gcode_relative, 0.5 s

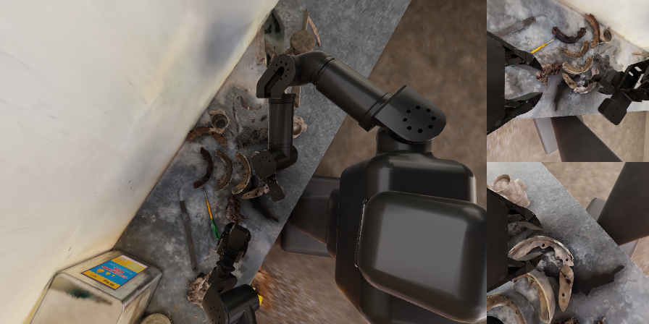R 232 -181 74, -21 -15 -97, 83 49 -26, 58. L 336 76 175, -15 -45 -88, -95 31 0, 51. Camera 330 -41 1087, 2 -16 -99, -99 -12 0

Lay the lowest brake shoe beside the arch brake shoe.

T1 G91 G1 X-16.7 Y-64.0 Z67.1 A0.0 B0.0 C0.0 S59.1
T2 G91 G1 X0.0 Y0.0 Z0.0 A0.0 B0.0 C0.0 S52.2
